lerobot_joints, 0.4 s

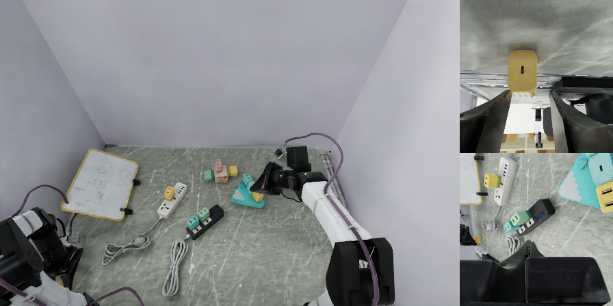R joints 7 94 74 -29 -35 28, 384 -149 194, 47 64 -61, 7 -72 -69, 0. L joints 40 101 55 -65 -12 31, 97 456 47, -39 -8 -92, 14 -99 2, 48. Camera -61 -64 864, 67 0 -74, 1 -100 1
{"right_j1.pos": 7.0, "right_j2.pos": 94.1, "right_j3.pos": 73.7, "right_j4.pos": -28.5, "right_j5.pos": -35.1, "right_j6.pos": 27.6, "right_grip.pos": 0, "left_j1.pos": 40.4, "left_j2.pos": 100.6, "left_j3.pos": 55.3, "left_j4.pos": -65.1, "left_j5.pos": -11.7, "left_j6.pos": 31.4, "left_grip.pos": 52}

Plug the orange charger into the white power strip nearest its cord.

{"right_j1.pos": 7.0, "right_j2.pos": 94.1, "right_j3.pos": 73.7, "right_j4.pos": -28.5, "right_j5.pos": -35.1, "right_j6.pos": 27.6, "right_grip.pos": 0, "left_j1.pos": 40.7, "left_j2.pos": 103.1, "left_j3.pos": 53.3, "left_j4.pos": -58.3, "left_j5.pos": -11.7, "left_j6.pos": 31.4, "left_grip.pos": 52}
